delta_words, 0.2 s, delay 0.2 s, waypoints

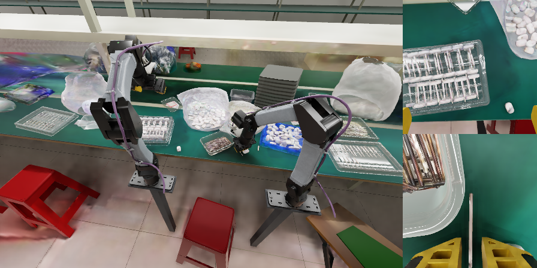R 208 674 561, -6 99 14, 93 0 38, 12. L -231 379 667, 7 86 50, 99 1 -16, 93. Camera 692, 0 70 71, 100 0 0

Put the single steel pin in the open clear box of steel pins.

R left 1 down 13 away 2 tipnear 1 cw 1 tipright 1 open 1 L right 0
